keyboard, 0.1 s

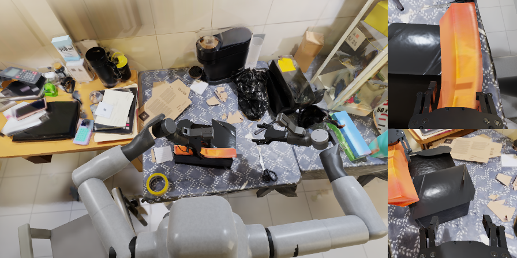R 277 965 458, -80 48 36, 40 0 91, 71. L 37 984 382, 62 78 -4, -5 -1 -100, 56. Camera 1187, -1 89 45, 100 1 0

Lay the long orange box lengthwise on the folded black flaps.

L> d2 f2 w24 e1 x40
